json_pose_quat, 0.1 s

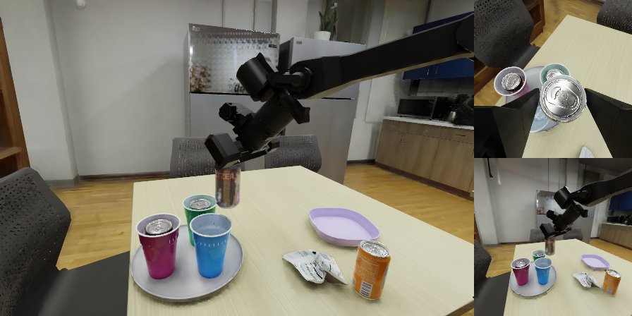R 477 242 247, 63 31 -71, 45 -89 1, 54. Camera 19 425 393, 88 -39 -26, -40 -92 3
{"arm": {"position": [0.477, 0.242, 0.247], "rotation": [0.085, -0.899, -0.216, -0.371], "gripper": 0.054}}

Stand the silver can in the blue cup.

{"arm": {"position": [0.447, 0.286, 0.257], "rotation": [0.105, -0.886, -0.262, -0.367], "gripper": 0.047}}
